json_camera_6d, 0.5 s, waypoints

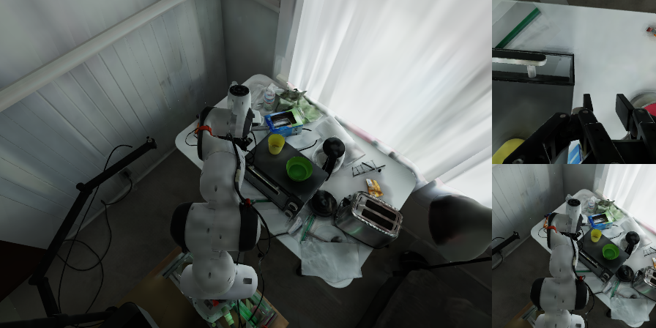R -34 -89 1153, -3 47 88, -79 -55 27, 32. Camera 1268, 0 -45 -89
{"arm": {"position": [-0.034, -0.089, 1.153], "rotation": [-0.614, 0.686, -0.390, -0.789, -0.551, 0.272], "gripper": 0.032}}

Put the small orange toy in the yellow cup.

{"arm": {"position": [-0.169, -0.066, 1.290], "rotation": [-0.032, 0.834, -0.551, -0.999, -0.007, 0.047], "gripper": 0.041}}
